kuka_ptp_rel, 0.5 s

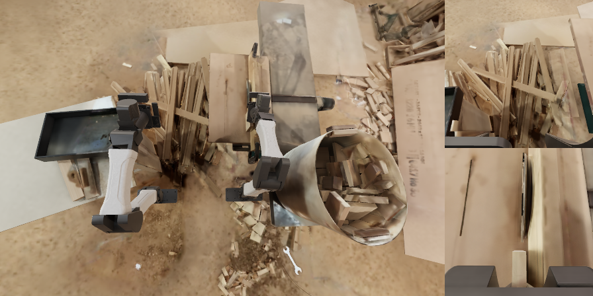R joints -6 100 71 -28 -3 -4, 406 -261 81, 56 0 -83, -1 -100 -1, 14. L joints -1 74 72 -42 0 -1, 340 222 221, 73 -1 -68, 0 -100 1, 73. Camera 51 -23 972, 20 -9 -97, -2 -100 9

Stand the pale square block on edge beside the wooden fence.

R: PTP_REL {A1 0.14, A2 -0.05, A3 -0.06, A4 0.07, A5 0.41, A6 0.32}
R: GRIP(44.4)
